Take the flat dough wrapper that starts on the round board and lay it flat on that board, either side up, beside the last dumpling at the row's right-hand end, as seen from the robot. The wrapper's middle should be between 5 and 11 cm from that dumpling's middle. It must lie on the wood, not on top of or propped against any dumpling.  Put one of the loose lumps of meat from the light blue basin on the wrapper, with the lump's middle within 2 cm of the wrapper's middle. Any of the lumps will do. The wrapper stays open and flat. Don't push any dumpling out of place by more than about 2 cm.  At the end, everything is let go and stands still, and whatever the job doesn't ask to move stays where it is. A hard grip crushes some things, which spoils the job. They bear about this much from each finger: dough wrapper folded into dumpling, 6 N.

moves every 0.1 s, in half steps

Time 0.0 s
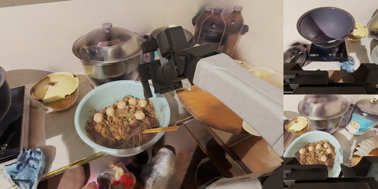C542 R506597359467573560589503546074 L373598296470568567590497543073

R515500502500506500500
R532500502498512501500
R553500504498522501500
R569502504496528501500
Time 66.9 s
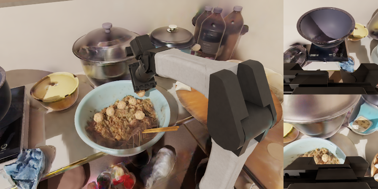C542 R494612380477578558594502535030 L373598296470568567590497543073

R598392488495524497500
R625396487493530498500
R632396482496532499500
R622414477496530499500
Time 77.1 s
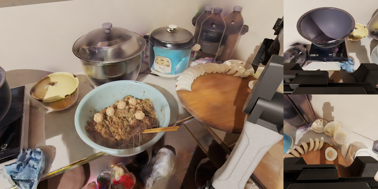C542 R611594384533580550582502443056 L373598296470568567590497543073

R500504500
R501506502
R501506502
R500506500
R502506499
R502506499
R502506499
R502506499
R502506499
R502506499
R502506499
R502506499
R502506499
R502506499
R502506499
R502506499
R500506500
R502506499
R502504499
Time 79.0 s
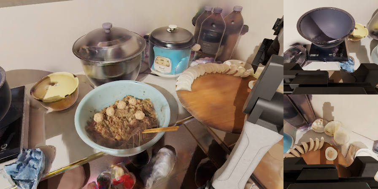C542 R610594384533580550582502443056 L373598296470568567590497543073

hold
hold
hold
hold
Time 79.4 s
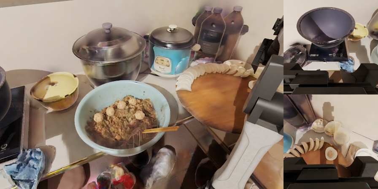C542 R610594384533580550582502443056 L373598296470568567590497543073

hold
hold
hold
hold
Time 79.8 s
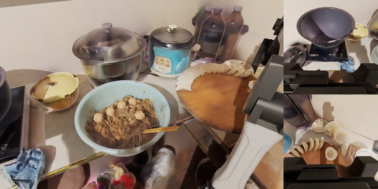C542 R610594384533580550582502443056 L373598296470568567590497543073

done
